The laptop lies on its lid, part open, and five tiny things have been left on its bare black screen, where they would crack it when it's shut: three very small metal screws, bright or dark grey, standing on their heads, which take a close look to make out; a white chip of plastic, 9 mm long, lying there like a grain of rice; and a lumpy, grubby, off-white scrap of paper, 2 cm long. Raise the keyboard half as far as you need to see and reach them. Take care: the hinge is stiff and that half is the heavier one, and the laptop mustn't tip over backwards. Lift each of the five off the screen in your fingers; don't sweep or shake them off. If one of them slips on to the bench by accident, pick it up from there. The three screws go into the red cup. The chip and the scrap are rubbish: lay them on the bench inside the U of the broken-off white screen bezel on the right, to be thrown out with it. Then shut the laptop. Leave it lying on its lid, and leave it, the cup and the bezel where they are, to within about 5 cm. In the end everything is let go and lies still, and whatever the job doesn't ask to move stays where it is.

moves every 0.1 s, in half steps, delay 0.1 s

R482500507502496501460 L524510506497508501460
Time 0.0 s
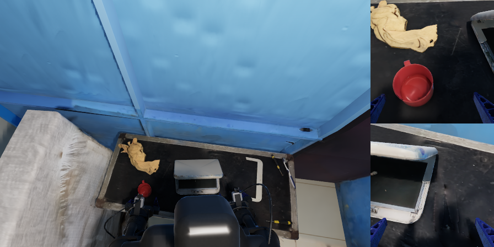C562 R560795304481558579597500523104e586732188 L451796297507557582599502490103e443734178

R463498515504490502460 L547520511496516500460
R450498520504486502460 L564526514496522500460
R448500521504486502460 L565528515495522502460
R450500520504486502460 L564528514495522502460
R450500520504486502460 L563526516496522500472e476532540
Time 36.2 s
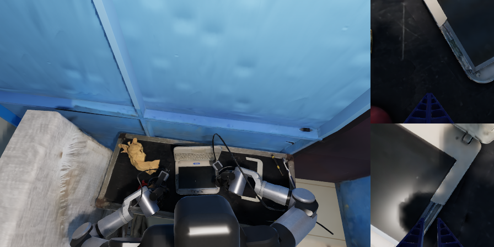C562 R550819328478592531582500557017e614724278 L472811312520588543590500457002e408742244

R420502488499506502500 L437494495497492503500
R455502489 L465496496
R457502493498504499500 L460498498498494499500
R442504493499508497500e449540509 L450496494498494499500
R427504488498506499500e442544508 L439496496498492504500e477476473
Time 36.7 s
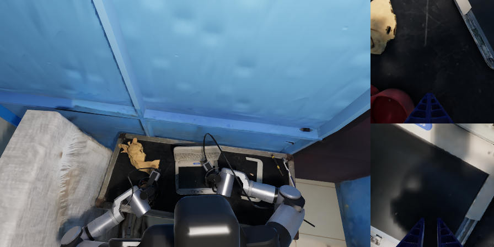C562 R536819326481593532586500552017e604732281 L460809311518589542592500462002e401736240

R456504492 L463498495e489488480
R467502497498504499500 L469502496498496499500
R467502497 L469502496
R464502493500502500500 L465502496497496501500
R475504494 L474502495
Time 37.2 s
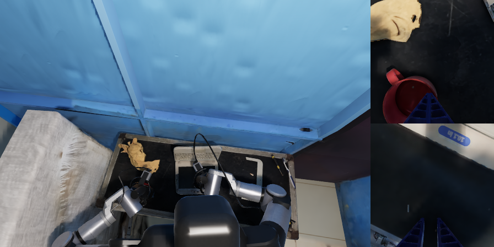C562 R524819325482593532588500548017e594738284 L451808311516589542594500465002e397731236

R480504496498502499500 L479502498499496502500
R484502497 L482504497
R486502496 L484504497
R489502495500502500500 L486502496
R491502496 L488502497
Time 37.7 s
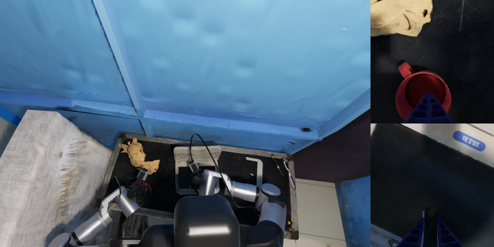C562 R519819324483593532588500547017e589740285 L446808310514590542594500467002e396729235

R489502495 L488502497497498501500
R488502497 L488504497
R492502499 L489502500
R496504498 L496502500
L496502498
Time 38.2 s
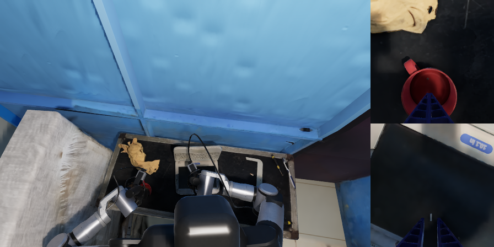C562 R517819324483593532589500546017e587741285 L444808310514590541595500467002e395728235

hold
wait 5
R500510500 L501512503500498500500
R499522502 L500522504
R503522497 L506534502
R506514492 L504532506
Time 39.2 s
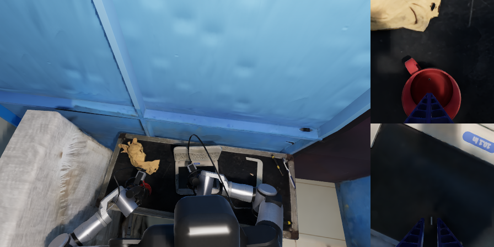C562 R516822324483593532589500546017e586741284 L444812310513590541595501469002e396729234

R504508491 L505530504501500498500
R502504494 L503516503
R502504494 L503514499
R502504494 L504516500
R502504494 L504516500
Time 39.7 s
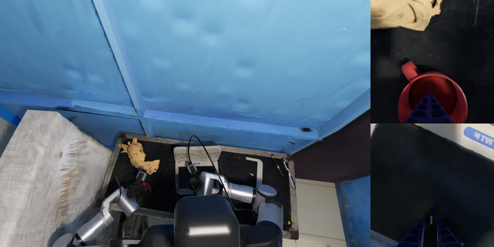C562 R517823323483593532589500546017e586742284 L444817311513590542595500469002e398732234

R502504494 L504512502
R502504494 L503512503
R502504494 L506512502
R502504494 L506510502
R502504494 L506508502
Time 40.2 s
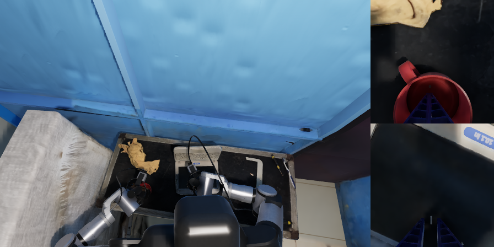C562 R517823323483593532589500546017e586742284 L444820311513590542595500469002e399734234

R502504494 L504504502
R502504494 L504500502
R502504494 L504500502
R502504494 L504500502
R502504494 L504500502
R502504494 L504500500
R502504494
R502504494
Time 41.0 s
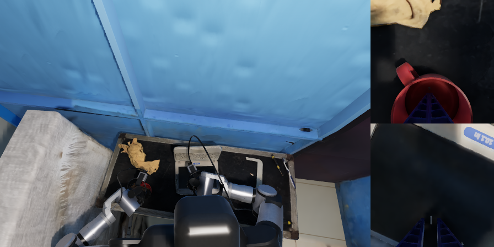C562 R517823323483593532589500546017e586742284 L444821312514590542595500469002e399734235

R502504494
R502504494498502499495 L500500500501498498514
R502504494498502499495 L500500500501498498514
R502504494498500499494 L498500499500500500510
R502504494498500499494
R502504496498500499495
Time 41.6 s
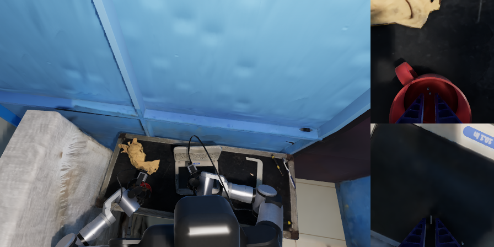C562 R517823323483593532589500546012e586742284 L444821312514590542595500469015e399734234

R503502497498500499495
R502502496498500499495
R502500496500500500495
hold
hold
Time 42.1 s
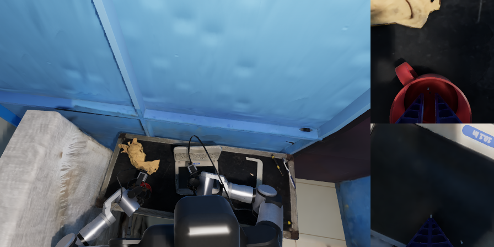C562 R517823323484593532589500546001e587742284 L444821312514590542595500469015e399734234

hold
R505492498497500501506 L501482498
R510484498 L500466496
R509484504 L500472496
R507486505 L500478496
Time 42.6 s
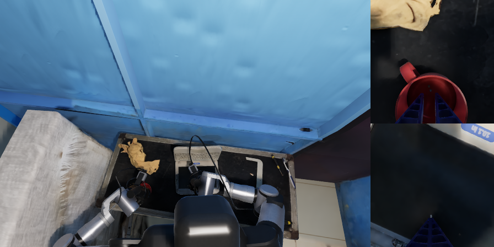C562 R518822322483594531589501546001e588741284 L444817311514590542595500469015e398732234

R507486503 L499478493
R507486505 L498478495
R505486504 L500484496
R507488505 L500486496
R504490506 L500488496
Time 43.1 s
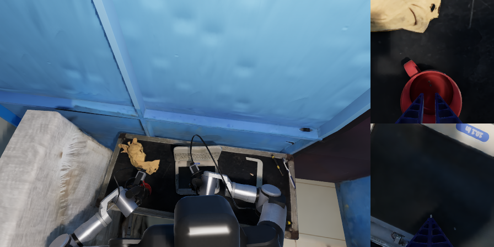C562 R520819321483594531589501546001e590740284 L444812311514590542595500469015e396729234

R504492506 L500490496
R505490504 L500492496
R505490504 L497492497
R502492505 L497492497
R502494505 L499496497
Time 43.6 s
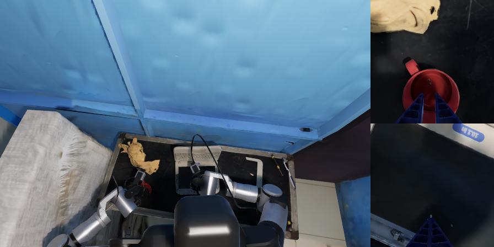C562 R520818321483594531589501546001e591740284 L444809310514590542595500469015e395728234

R502496505
R502496505
R500496504
R500496504
R500498504
hold
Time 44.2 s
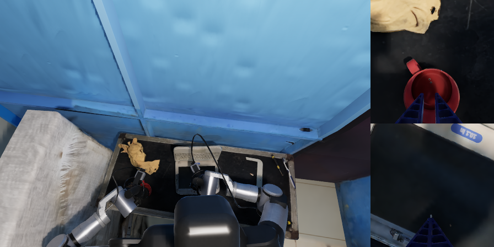C562 R521817322483594531589501546001e592739283 L444809310514590542595500469015e395728234

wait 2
R525500502503504499500 L527502503500502500500
R551500502503508499500 L553502507503506499500
R566502498502510501500 L575500512503510497500
R566502498501510503500 L573502512503510497500
R566502498500510500500 L577502513503510497500
R566502498500510500500 L573506512503508499500
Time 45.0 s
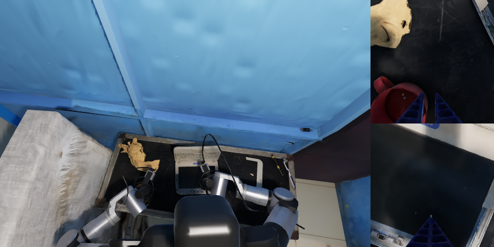C562 R535817323486593534592499539001e602736279 L458809312517589543593500463015e401736239

R564502497501510503500e546488463 L573510513503508499500
R567504496502512501500e543488460 L571512513503510499500
R566502498502512501500 L571512513503510499500
R568502498502510501500 L571510513503508499500
R568502498500510500500 L571510513503508499500e552534520
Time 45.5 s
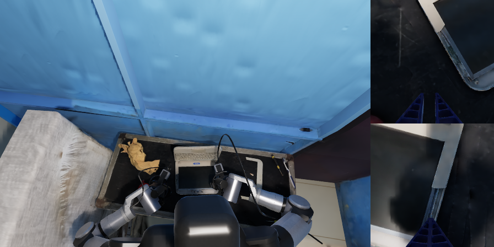C562 R552818323489592537595499530001e613731271 L477812315522587543590499456015e412746245

R566502498499510502500 L571512513503510499500e553532518
R565502500501512503500 L571512511503510499500
R569504497502512501500 L569512512503508499500
R569504497500510500500 L571512513503508499500
R570502499500510500500 L571512513503510499500
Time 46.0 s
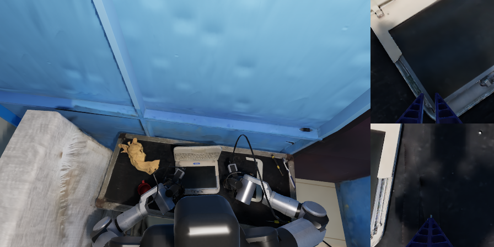C562 R569818323492592539598500521001e622724264 L495814318526586544586499450015e425753251

R572502500502510501500e523480466 L571510511503510499500
R571504497502512501500e520480467 L569510512503508499500
R571504497500512500500 L571512513503510499500
R564502499500510500500 L564512512502510501500
R544502499501506498500 L542508509
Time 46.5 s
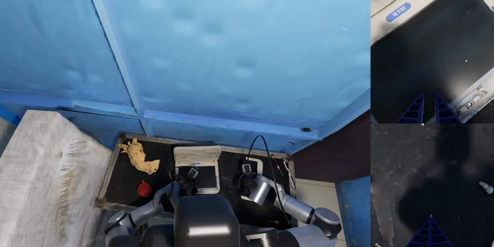C562 R587818324495591541599500512001e627717258 L513817320531585543582499443015e437756257

R534504497500506500500 L534506508502504501500
R533502499500506500500 L531506509503504499500
R536502498500506500500 L534504506
R525502498 L525504506502504501500
R522502499500504500500 L522504505e508492523
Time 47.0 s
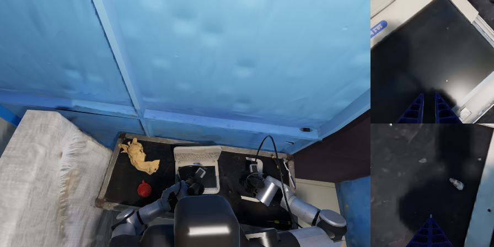C562 R595818324497591542600500507001e629713256 L522818321533584543580499440015e444756260

R518502499 L516504504e502490525
R514502497 L511502505
R512502497 L509502504502504501500
R512502498500502500500 L512502503
R512502498 L511502505
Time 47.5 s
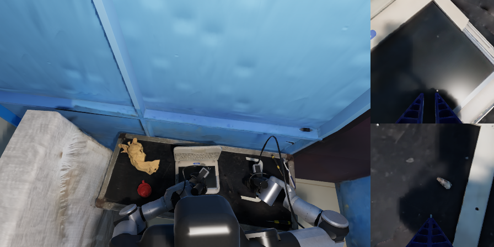C562 R599818324497591542600500506001e630711255 L526819322534584543579500439015e446755263

R512502498 L511502505e502490520
R508502497500502500500 L507500503e497488523
R503502497
hold
L497502503
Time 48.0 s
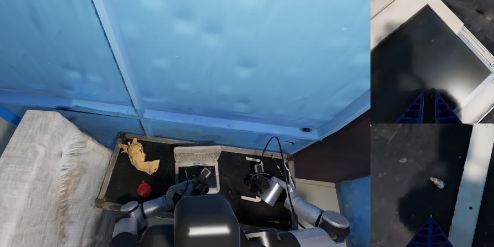C562 R601819324498591542600500504001e630711255 L528819322534584543579500438015e447753266

L497502503
hold
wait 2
R498510499 L502504496
R498518499 L504508491
R500522500 L503510493
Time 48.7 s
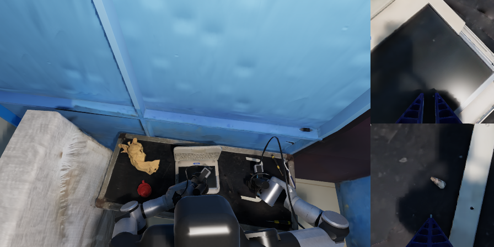C562 R601820324498591542600500504001e630712255 L528820322534584543578501438015e447753266

R500518500 L504510495
R499514502 L503508499e497492512
R499512502 L505506498e496490516
R499512502 L501504503
R499510502 L502504501
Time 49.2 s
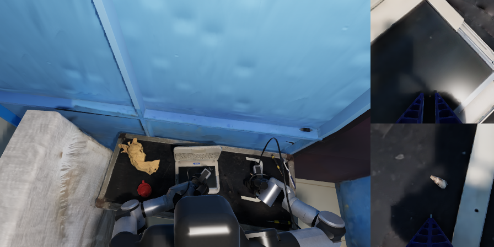C562 R601824324498591542600500504001e629715255 L528822322534584543578500438015e447752268

R499506502 L498506499
L499506497
L499506497
L499504497e495496507
Le495496507
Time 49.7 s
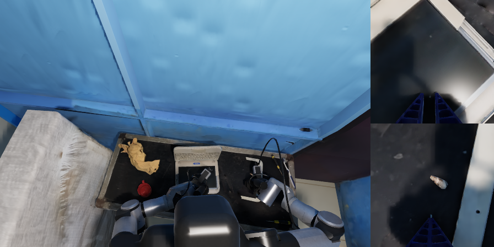C562 R601825324498591542600500504001e628716255 L528823322534584543578500438015e447752268

hold
hold
hold
R500500500500500500516 L500500500500500500495
R500500500500500500516 L500500500500500500495
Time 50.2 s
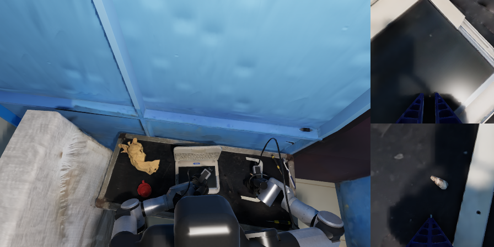C562 R601825324498591542600500504004e628716255 L528823322534584543578500438015e446752268

R500500500500500500511 L500500500500500500494
L500500500500500500495
L500500500500500500495
L500500500500500500495
hold
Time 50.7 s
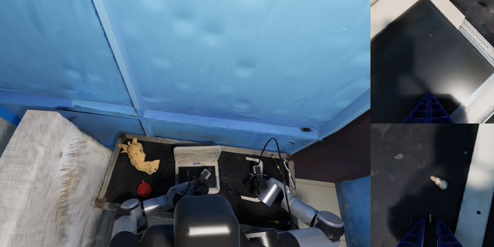C562 R601825324498591542600500504017e628715255 L528823322534584543578500438002e446752268

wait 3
R500488500 L496492500500500500506
R500478500 L489484500
R502464501 L483472504
R503456499 L481466505
R503470499 L488476503
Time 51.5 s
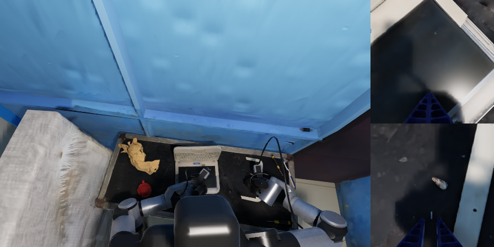C562 R600820324498591542600500504017e629712255 L525820321533584543578500438002e444751269

R501490498 L497490501
hold
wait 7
R482482507502500501495 L479498498498498499500
R461466516504498500495 L459496494498496499500
R446454525506494501494 L447496493497494501500
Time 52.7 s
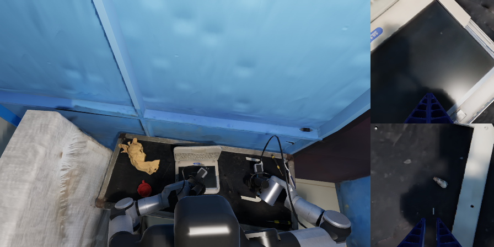C562 R599815324498590543600500504014e630709256 L522817322533584543579500439002e440750269

R442454525506494502495 L450494490497492501500
R440452524506496502495 L449492491497492501500
R461470514504498502495 L471496492
R461470516504496502500 L468496493500496500500
R455462520504496500500 L456494490498494499500
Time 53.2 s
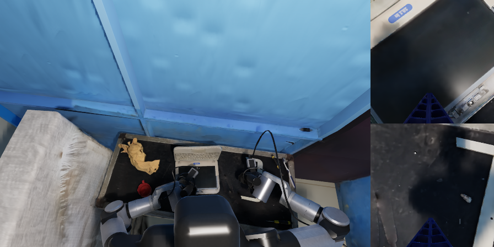C562 R587805329497589546600500507000e629710259 L510816320530585543582500443002e431749266

R439452526506494502500 L445496492497492501500
R461470516 L470496494
R463470515504498502500 L471496492498496499500e481500479
R454462517504498502500 L458494491498494499500e472498473
R438452524507494503500 L444496489497492501500
